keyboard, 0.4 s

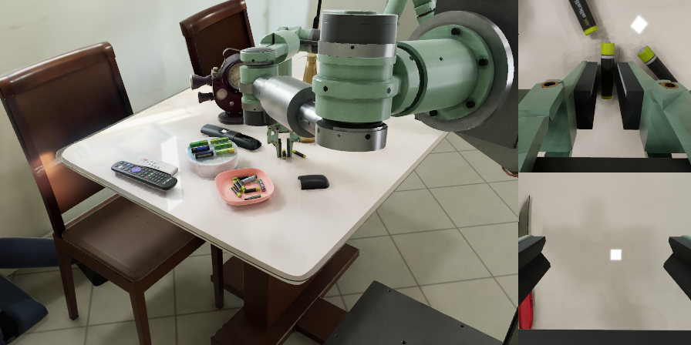R 319 660 1484, -22 96 15, 59 1 80, 75. L 72 758 1244, 5 99 9, 100 -5 1, 15. Camera 777, 0 55 83, 100 0 0

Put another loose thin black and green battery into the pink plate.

L> a1 r7 x10
